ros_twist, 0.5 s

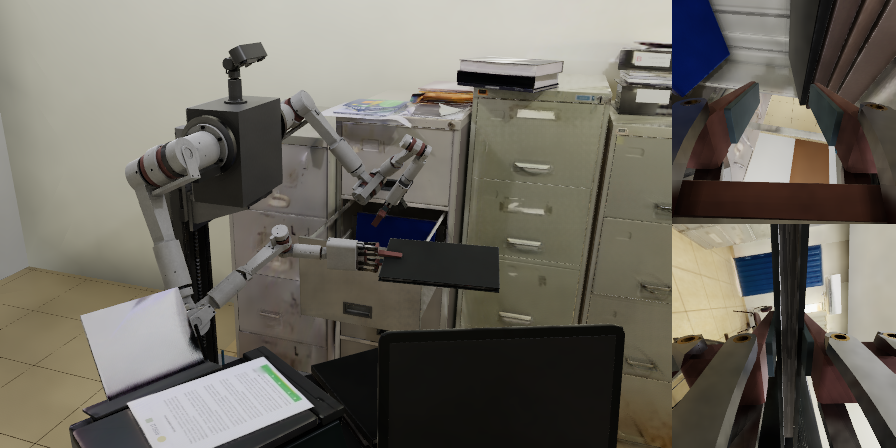R 523 -102 339, 99 14 0, 2 -12 99, 15. L 340 348 280, -53 15 -84, -2 -99 -16, 46. Camera 902 -1615 1007, -32 88 -34, 94 34 0

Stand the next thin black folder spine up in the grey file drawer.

right_twist: {linear: {x: -0.037, y: 0.068, z: 0.075}, angular: {x: 0.03, y: -0.12, z: 0.31}}
right_gripper: {position: 0.000}
left_twist: {linear: {x: 0.000, y: 0.000, z: 0.000}, angular: {x: 0.00, y: 0.00, z: 0.00}}
left_gripper: {position: 0.047}
